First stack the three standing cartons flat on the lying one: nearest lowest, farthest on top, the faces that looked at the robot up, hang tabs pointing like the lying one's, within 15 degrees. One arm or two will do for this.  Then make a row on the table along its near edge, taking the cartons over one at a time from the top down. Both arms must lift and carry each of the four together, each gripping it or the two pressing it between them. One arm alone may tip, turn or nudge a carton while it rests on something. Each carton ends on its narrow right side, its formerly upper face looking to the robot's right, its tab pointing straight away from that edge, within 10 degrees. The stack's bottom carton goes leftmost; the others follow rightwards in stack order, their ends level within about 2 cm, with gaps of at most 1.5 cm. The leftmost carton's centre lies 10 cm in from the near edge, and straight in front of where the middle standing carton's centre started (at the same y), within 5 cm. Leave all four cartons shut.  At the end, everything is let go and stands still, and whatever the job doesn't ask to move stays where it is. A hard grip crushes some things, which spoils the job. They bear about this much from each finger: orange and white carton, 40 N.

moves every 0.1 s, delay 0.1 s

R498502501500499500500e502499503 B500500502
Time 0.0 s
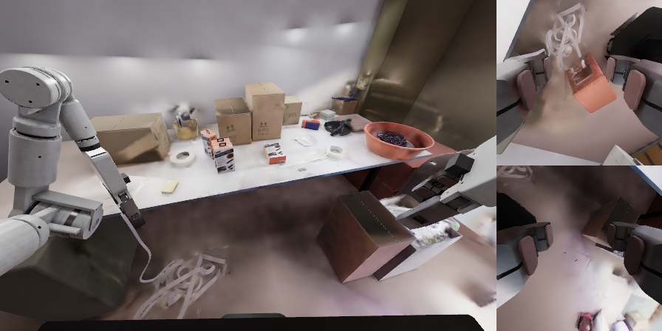C538 R609594322500596529576481562101e612478208 L392633344502599490577492436102e365591317 E500537

R489504509500496501500e507497510 L497501499
R480511514499491502500e514494523 L497501499
R470518518498487504500e521492534 L498500500
R460524520497485506500e527493545 L498500500
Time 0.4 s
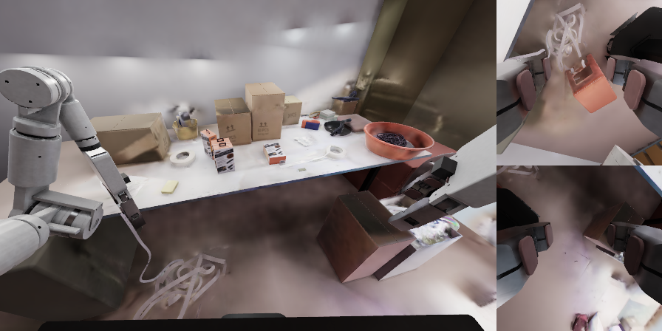C538 R604599324497596527570483570101e616477215 L392633344502599490576492436102e365591317 E500537

R450529520497483508500e532496554 L498500499
R443531520497482510500e536501561
R437531520498482513500e540508567
R434530520499483515500e543516569
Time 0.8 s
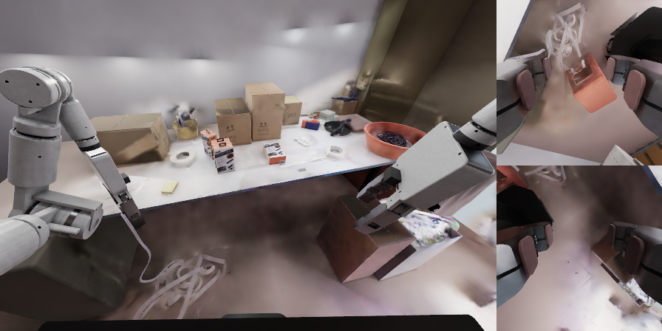C538 R582613331480596518549494587101e628476238 L392633344502599490576492436102e365591317 E500537

R434527519499485517500e544525568
R439522521500489517500e543532564
R445519525502493518500e543540558
R453515531503496518500e543546550
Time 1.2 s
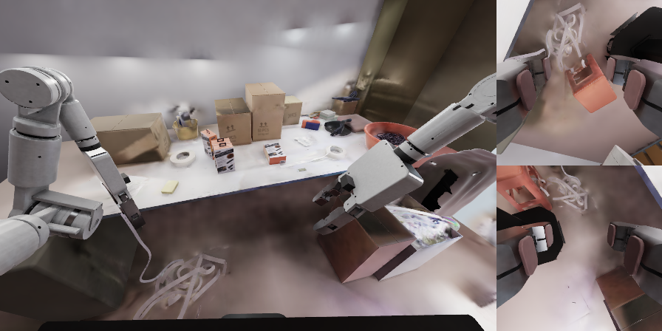C538 R555624339454588511529503596101e646487266 L392633344502599490576492436102e365591317 E500537

R466514534503500517500e541550543
R478514539504503515500e539552533
R491516542503506512500e535551525
R503517542503508510500e531547516
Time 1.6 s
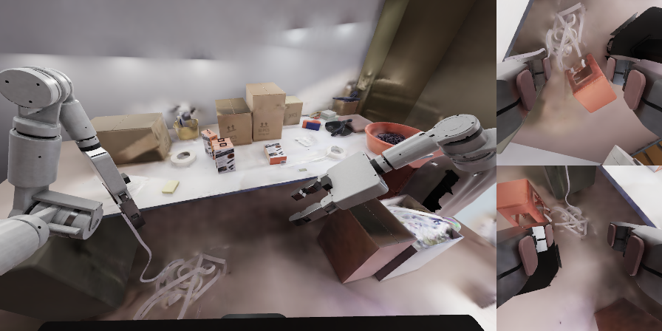C538 R541631352436575514527505596101e662507283 L392633344502599490576492436102e365591317 E500537

R512519540503509507500e527541508
R518519535503509505500e522535504
R520517530502508503500e517528500
R518514523501507502500e512520499
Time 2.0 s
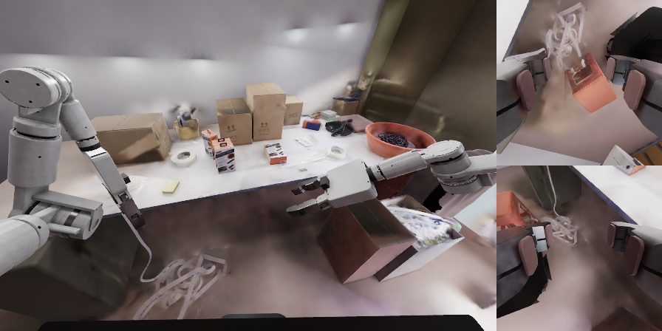C538 R545640366431568525536503593101e672523288 L392633344502599490576492436102e365591317 E500537

R512507516501504501500e507511499
R507502509e503504498
R504498507
R504498506
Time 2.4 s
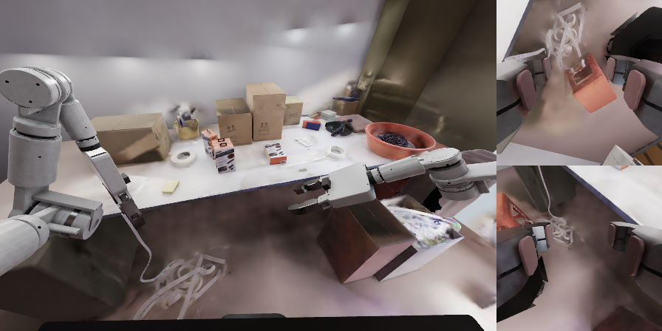C538 R548643370431567527539503592101e674528288 L392633344502599490576492436102e365591317 E500537

R504497506
R504497506
R504498506
R502498503
R501499502
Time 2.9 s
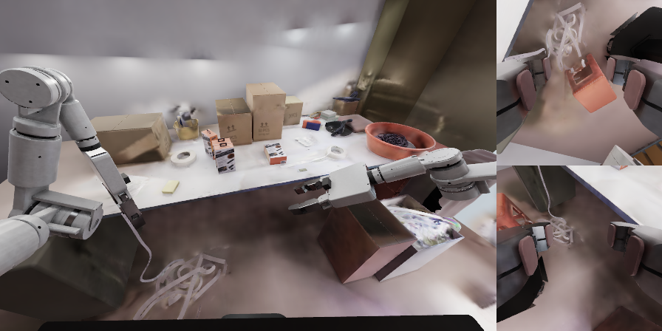C538 R549643370431567528539503592101e675528288 L392633344502599490576492436102e365591317 E500537

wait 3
L500501501e499500500
L502502503501499499500e497500499
L504503506501497498500e495501497
L506505509502495498500e493501496
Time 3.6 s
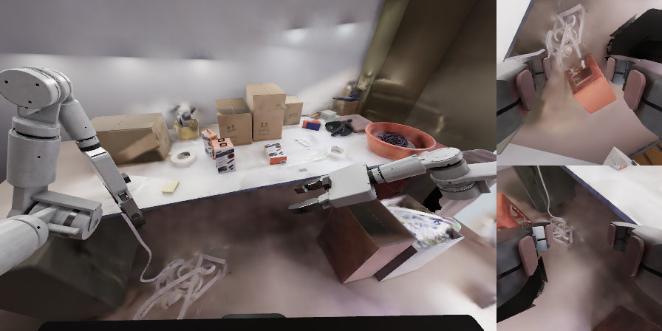C538 R549643370431567528540503592101e675528288 L392633345503600491577491437102e364591317 E500537

L507507513503494497500e490502495
L507508516503493496500e487502493
L507509520504491495500e485502492
L507510524505490495500e483503490
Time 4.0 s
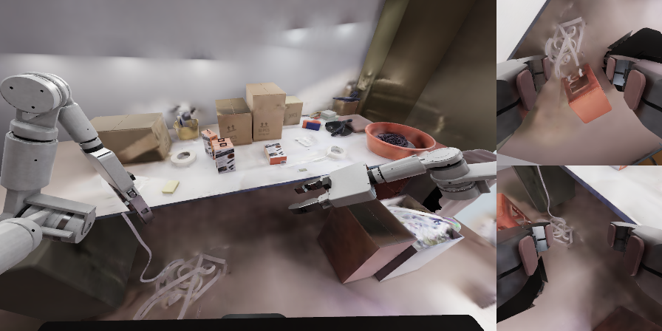C538 R549643370431567528540503592101e675528288 L396636351510599496582490444102e360591315 E500537

L506510528505489495500e482502489
L504510532506489495500e480501488
L501509535507489495500e479501486
L498508540508487495500e477501484
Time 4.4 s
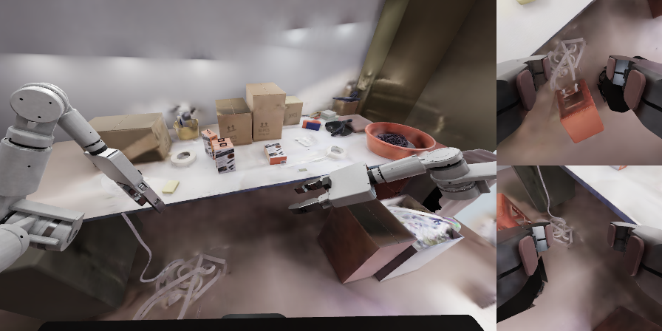C538 R549643370431567528540502592101e675528288 L399640364518598507589487457102e352592310 E500537

L495506543509487494500e476500483
L491504545510488495500e476500482
L486502547510487496500e476498481
L483500549511488495500e476497480
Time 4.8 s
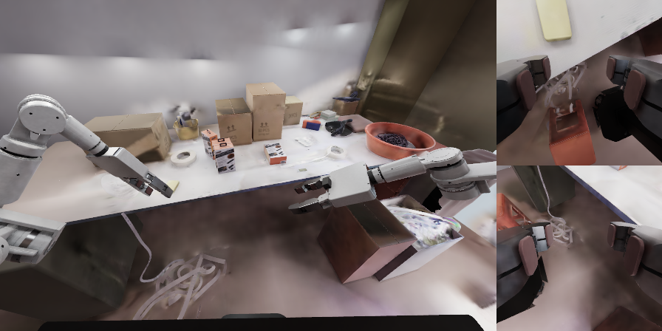C538 R549643370431567528540502592101e675528288 L397642384523594525595484473102e342592302 E500537

L478497551513488496500e475496477
L475493550513489496500e476494477
L472489549513490497500e476491477
L468486548514490497500e477490476
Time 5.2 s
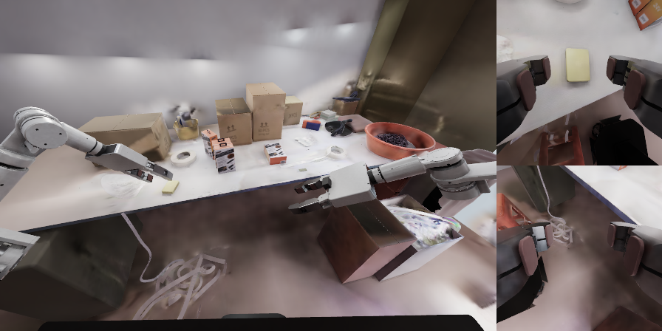C538 R549643370431567528540502592101e675528288 L389638407524585547597481486102e332590293 E500537

L468482544514492498500e478490475
L467478541515493498500e479487476
L469475537515495498500e480486475
L470474532514496499500e482484477
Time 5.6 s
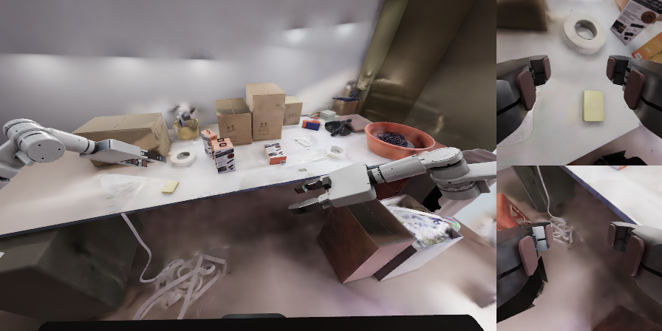C538 R549643370431567528540502592101e675528288 L376629426521571568597478493102e323585283 E500537

L472470529514497500500e484482478
L477470523514499500500e485482478
L481467519514500500500e486480477
L485468513513501501500e488479479
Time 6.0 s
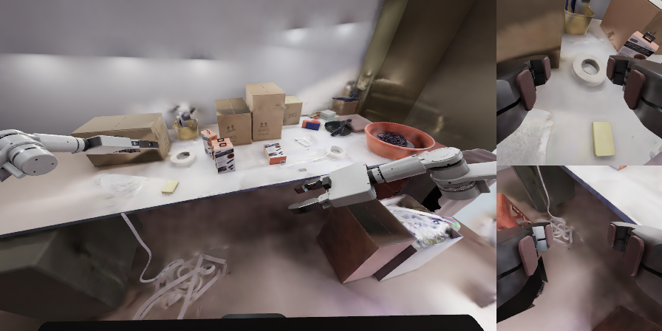C538 R549643370431567528540502592101e675528288 L366615439519553582597478492102e316578273 E500537

L490467510512503501500e489478480
L495470505511504501500e491478482
L500470501511504501500e492479482
L504473497509505501500e494478484
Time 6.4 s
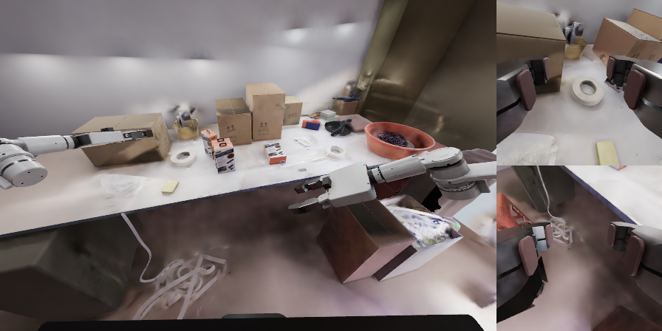C538 R549643370431567528540502592101e675528288 L363599442523537590597481484102e312569265 E500537

L508477493508507501500e495478485
L510476491508507500500e496479486
L513479489507507500500e497480488
L514483486506508501500e498480489
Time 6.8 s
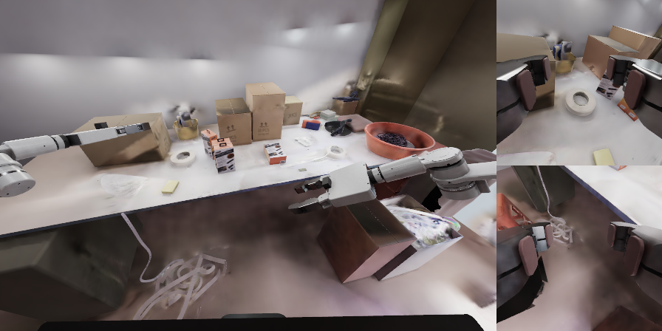C538 R549643370431567528540502592101e675528288 L367588440532525592595484472102e310560259 E500537

L515486485505508501500e499481490
L514491485504507502500e500483492
L515490485503506500500e500484493
L515491485503506500500e501486494
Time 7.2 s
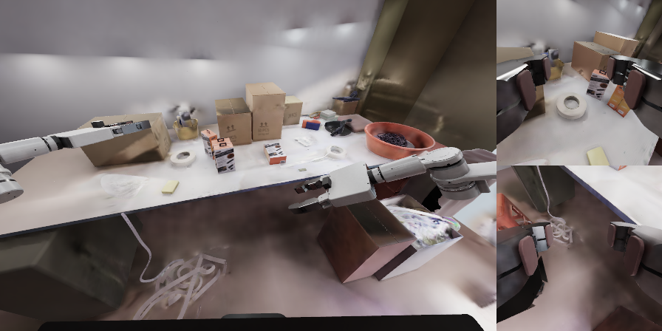C538 R549643370431567528540502592101e675528288 L374582433542519589591487460102e310553255 E500537

L513492486502505500500e501488495
L510495488501504500500e501490496
L509495490502504500500e501492497
L506498493501503500500e501495498
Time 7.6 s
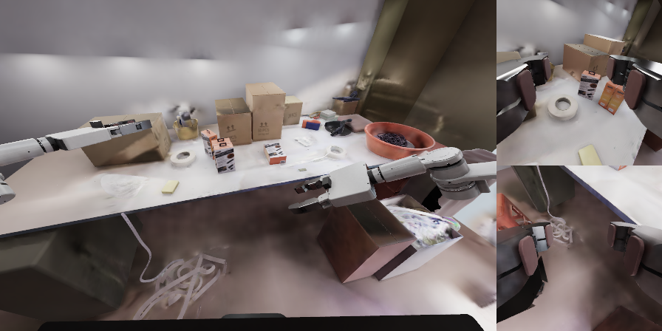C538 R549643370431567528540502592101e675528288 L380578428548515586588488453102e310548253 E500537

L503500496e501497499
Le500498500
hold
hold
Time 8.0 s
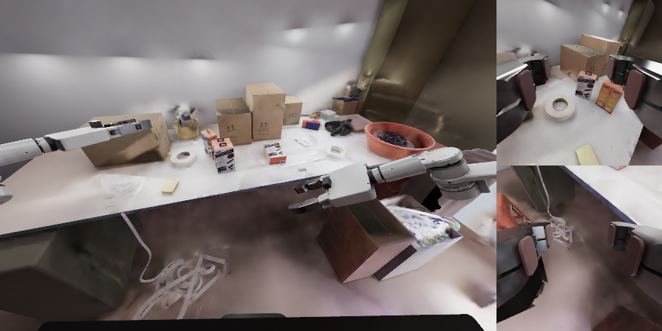C538 R549643370431567528540502592101e675528288 L381578426550515585587488452102e310546252 E500537

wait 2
L498500500500500501500e500499500
L491498500501500503500e501495498
L482495501502499505500e502488496
L476493502502499508500e504482495
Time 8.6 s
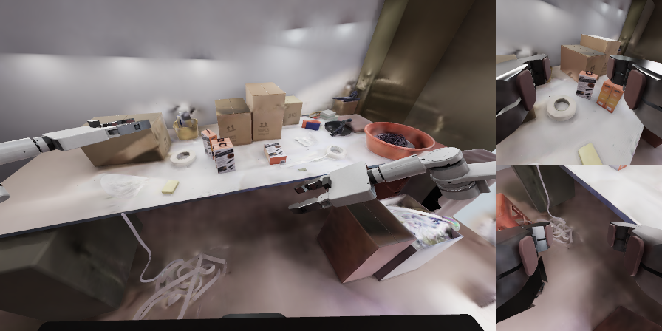C538 R549643370431567528540502592101e675528288 L379577426549515586587491451102e311544252 E500537

L475493501501499511500e506476496
L479492501501500514500e509470499
L489490502501503516500e513467504
L502494502500506518500e518464511
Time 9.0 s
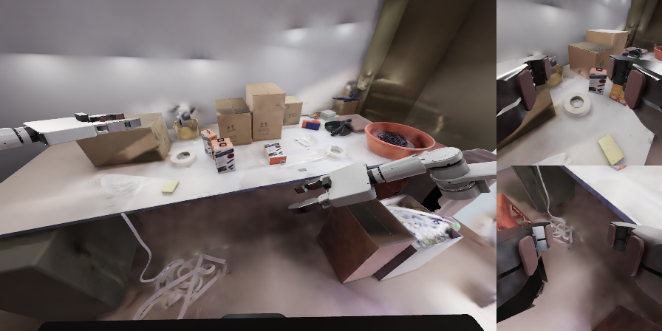C538 R549643370431567528540502592101e675528288 L370572427546522586587507451102e314534251 E500537

L519499502499508520500e522462518
L539506502498511520500e527463526
L559516500497515520500e531467535
L576530496495518520500e535473543
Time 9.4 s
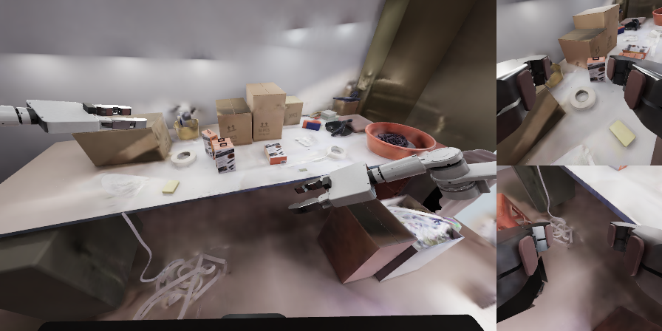C538 R549643370431567528540502592101e675528288 L381572427550536579574529440102e324519260 E500537

L591542489492520519500e539480549
L603553480491522517500e542489554
L608561470491523514500e543497555
L607566459489523512500e543506554
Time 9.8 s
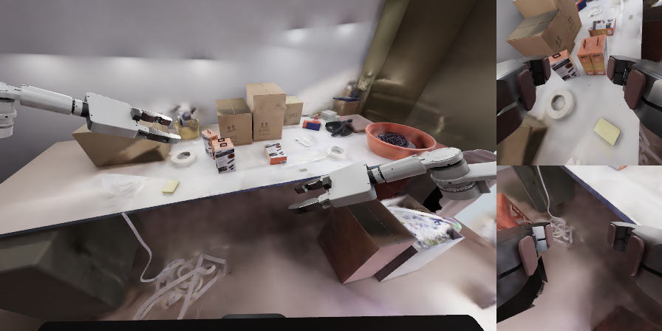C538 R549643370431567528540502592101e675528288 L421589422559558557543537418102e339512279 E500537

L604567449489523510500e543514552
L601565440489522507500e542520548
L590558435489520505500e539523542
L578549436490518504500e535525536
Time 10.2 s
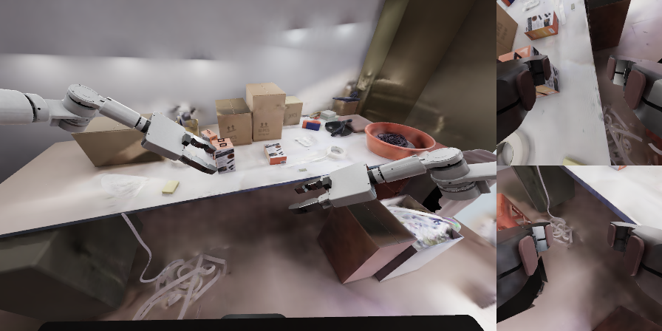C538 R549643370431567528540502592101e675528288 L464616400564573526509526404102e356517300 E500537

L566540440491516502500e530525530
L552530448493513501500e524522522
L537520462495508501500e517516515
L521511477497505500500e510510508
